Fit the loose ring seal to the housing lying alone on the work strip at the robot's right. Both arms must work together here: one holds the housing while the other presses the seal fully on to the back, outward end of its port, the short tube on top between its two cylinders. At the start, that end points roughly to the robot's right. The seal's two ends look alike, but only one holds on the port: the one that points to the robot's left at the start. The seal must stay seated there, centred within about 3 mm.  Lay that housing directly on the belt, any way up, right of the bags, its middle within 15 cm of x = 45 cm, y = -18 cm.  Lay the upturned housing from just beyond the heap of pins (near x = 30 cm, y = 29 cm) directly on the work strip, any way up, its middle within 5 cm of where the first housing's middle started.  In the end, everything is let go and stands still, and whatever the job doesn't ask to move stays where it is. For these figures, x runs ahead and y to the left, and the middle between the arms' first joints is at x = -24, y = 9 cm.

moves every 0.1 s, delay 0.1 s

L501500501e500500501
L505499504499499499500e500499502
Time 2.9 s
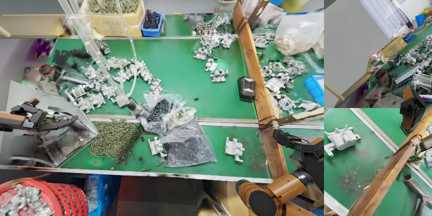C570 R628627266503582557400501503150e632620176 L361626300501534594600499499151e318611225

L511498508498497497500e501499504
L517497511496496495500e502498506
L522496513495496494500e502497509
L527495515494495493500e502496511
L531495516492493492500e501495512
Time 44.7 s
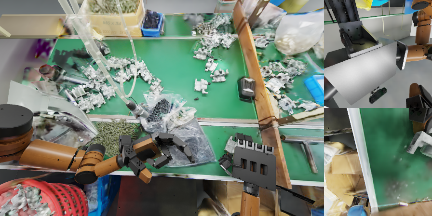C570 R584660250516598509422518440084e629619170 L497597235536435433590544506109e372598254

R500494500500500500517
R500487500500500500510
R500480500
R500474500
R500471500
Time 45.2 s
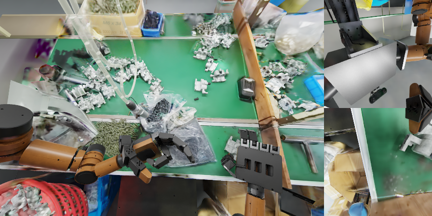C570 R585653251517598509422518440106e630619170 L497597235536435433590544506109e372598254

R499477500e501501506
R499483500e501502507
R499491500
hold
hold
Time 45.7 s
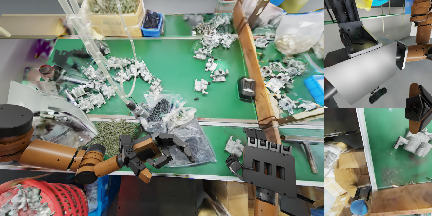C570 R584644251516598509422518440106e630619171 L497597235536435433590544506109e372598254

hold
hold
hold
hold
hold
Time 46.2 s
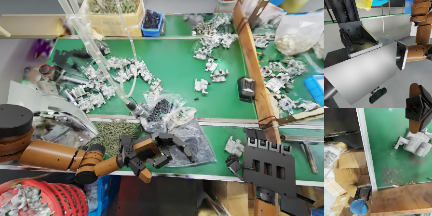C570 R584644250516598509422518440106e630619171 L497597235536435433590544506109e372598254

hold
hold
hold
hold
hold
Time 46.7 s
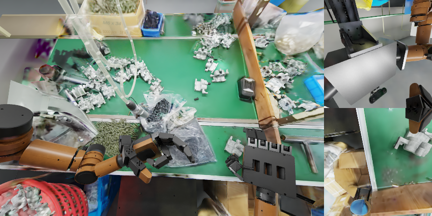C570 R584644250516598509422518440106e630619171 L497597235536435433590544506109e372598254

hold
hold
hold
hold
hold
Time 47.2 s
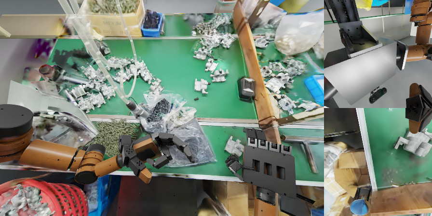C570 R584644250516598509422518440106e630619171 L497597235536435433590544506109e372598254

done
